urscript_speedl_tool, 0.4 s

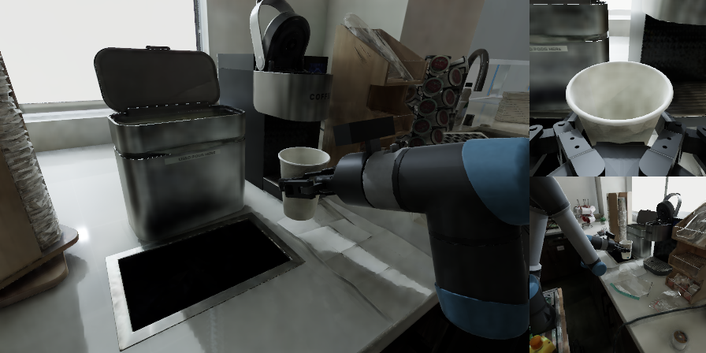R 72 200 429, -52 38 76, 82 0 57, 74. Camera 325, 1 41 91, 100 -3 0

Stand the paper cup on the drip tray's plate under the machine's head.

speedl(in_tool([0.019, 0.030, 0.040, -0.25, 0.00, 0.10]), a=5)
rq_move(33)
